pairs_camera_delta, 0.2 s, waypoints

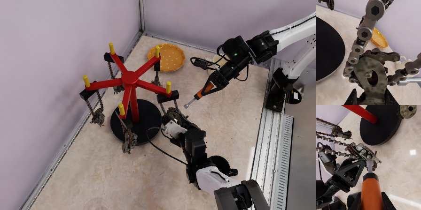R 175 -48 864, -70 65 30, 28 -15 95, 24. L 80 56 883, -23 -64 74, 70 -63 -33, 35. Camera 885, 0 -55 -83

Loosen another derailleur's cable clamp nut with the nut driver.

R: position x=+1 y=+1 z=+3 rotation rx=+0.2 ry=+0.4 rz=+0.1 grip=-24 | L: position x=+0 y=+0 z=+0 rotation rx=+0.1 ry=+0.0 rz=+0.0 grip=-34
